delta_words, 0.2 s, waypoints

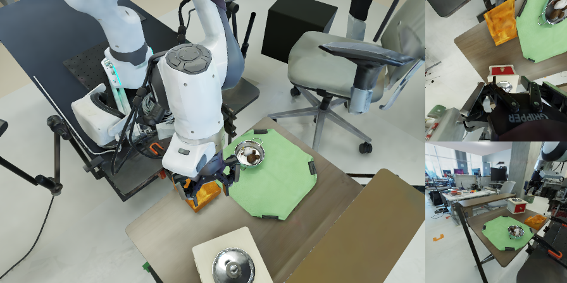R -4 602 263, 9 97 -22, 94 -1 34, 70. Camera 810, 0 82 57, 100 0 0

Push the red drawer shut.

R right 1 down 6 near 2 tipaway 1 ccw 1 tipleft 1 open 1
